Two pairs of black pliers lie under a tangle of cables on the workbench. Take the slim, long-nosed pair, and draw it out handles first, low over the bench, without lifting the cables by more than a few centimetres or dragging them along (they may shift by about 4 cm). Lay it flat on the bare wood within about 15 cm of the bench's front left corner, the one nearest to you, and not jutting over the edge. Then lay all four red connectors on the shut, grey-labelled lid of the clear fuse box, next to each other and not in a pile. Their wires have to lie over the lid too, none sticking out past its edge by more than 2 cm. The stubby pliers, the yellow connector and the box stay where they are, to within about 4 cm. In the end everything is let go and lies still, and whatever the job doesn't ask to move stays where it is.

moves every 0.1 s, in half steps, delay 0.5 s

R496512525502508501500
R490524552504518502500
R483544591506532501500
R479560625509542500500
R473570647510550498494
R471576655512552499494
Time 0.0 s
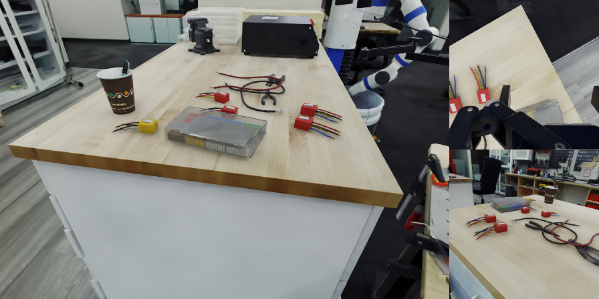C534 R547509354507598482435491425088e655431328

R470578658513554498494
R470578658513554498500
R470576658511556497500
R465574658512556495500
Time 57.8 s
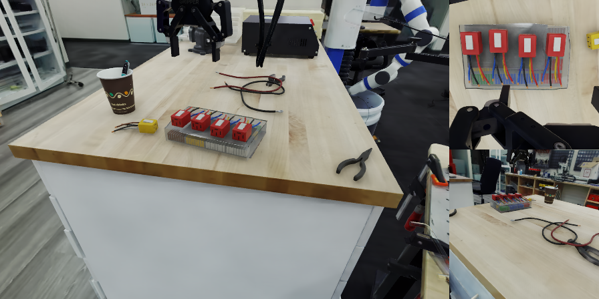C534 R485535382500600498408500539088e597448345

R507496499
hold
hold
R496502503
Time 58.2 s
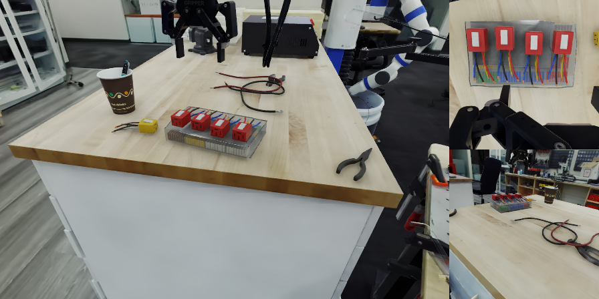C534 R487536382501600498408502538088e599447345

R496504503
R496504503
R496502503
R496502503
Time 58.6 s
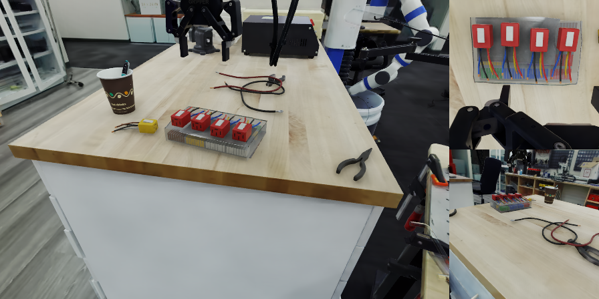C534 R489535382502600500407502538088e601445345

R497502501
R496502500
R496502500
R497500501
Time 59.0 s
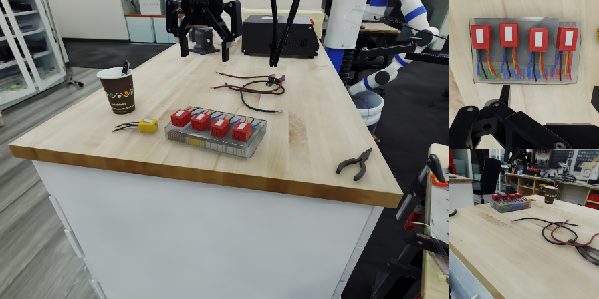C534 R489535382501600500408501539088e601445345

R496500503
R496500503
R496500503
R496500503
R496500503
R496500503
R497500501
R497502501
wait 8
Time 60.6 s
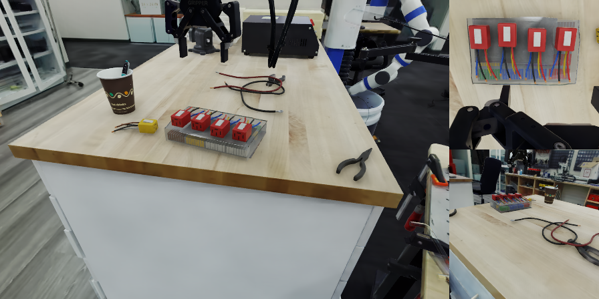C534 R489535382501600500408501539088e600445345

done
